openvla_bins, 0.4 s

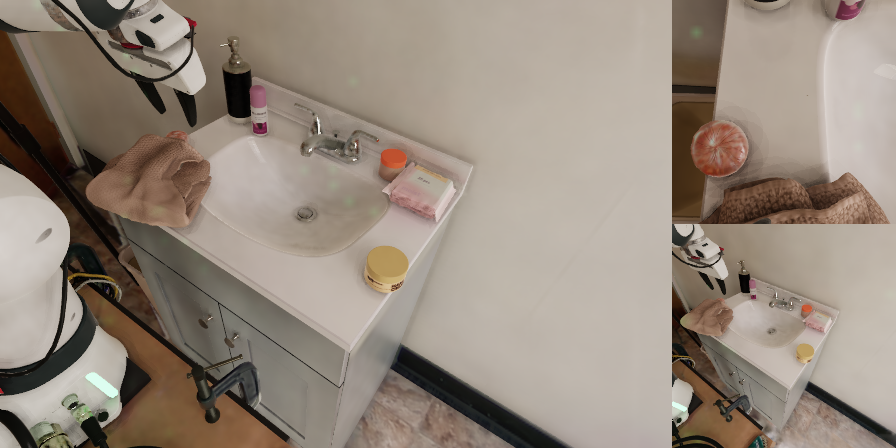R -305 -212 756, 4 55 84, 86 40 -30, 75. Camera 540, 7 -71 -70

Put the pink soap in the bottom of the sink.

101 123 141 137 130 122 216
